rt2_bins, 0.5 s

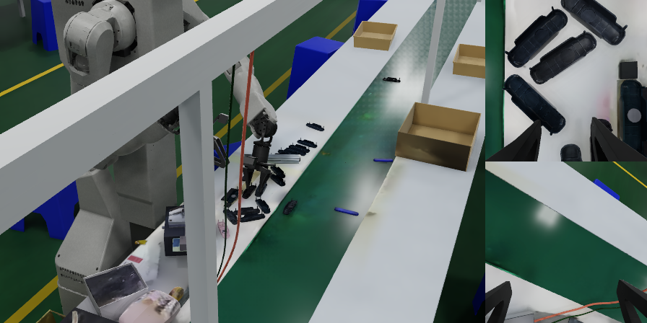R 453 -244 318, 79 1 -61, 32 -86 40, 89. L 417 44 63, 2 -47 -88, -100 -1 -2, 43. Camera 1150 -1560 1169, -38 78 -49, 90 44 0

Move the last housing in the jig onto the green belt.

0 128 128 128 128 128 128 2 90 121 126 127 129 127 128
